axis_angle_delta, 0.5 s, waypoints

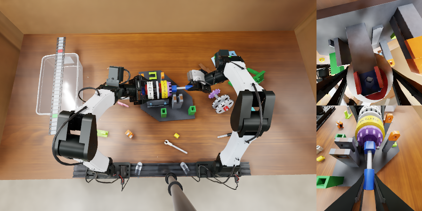R 371 -133 101, -5 73 -68, 100 7 1, 20. L 358 63 101, 21 -80 -56, 96 6 28, 85. Camera 29 18 894, 30 0 -95, -1 -100 -1

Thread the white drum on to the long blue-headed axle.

right position: 0.0 0.6 0.1; rotation: 0.95 0.31 0.02 2.1; gripper: 1.6
left gripper: 8.1
